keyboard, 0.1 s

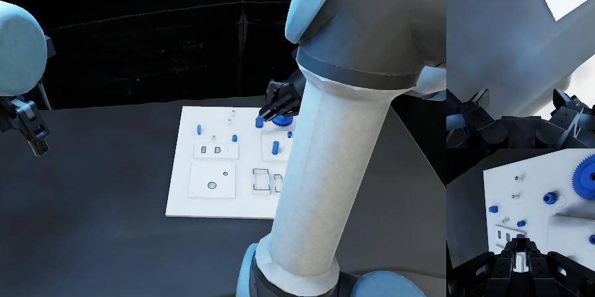R 115 612 691, -65 76 1, 76 65 -2, 11. L -316 412 406, -2 100 0, 82 1 -57, 85. Camera 723, 0 73 68, 100 0 0

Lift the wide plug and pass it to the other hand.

R> f1 x11
